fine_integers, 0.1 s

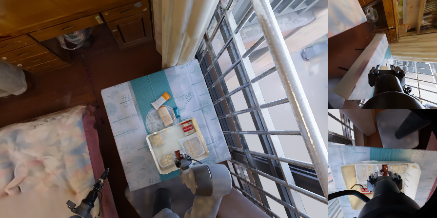R 211 -318 51, 17 -5 -98, 28 96 0, 47. L 416 48 156, 38 -82 -43, 18 -39 90, 46. Camera 413 -333 1361, 7 -6 -100, -62 -79 1
21104,-31830,5122,4248,29336,-414,4747,41608,4802,15648,19761,4381,2722,4596

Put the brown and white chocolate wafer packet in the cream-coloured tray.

21083,-31518,4435,4194,29343,-392,4284,41600,4779,15651,19743,4366,2729,4600
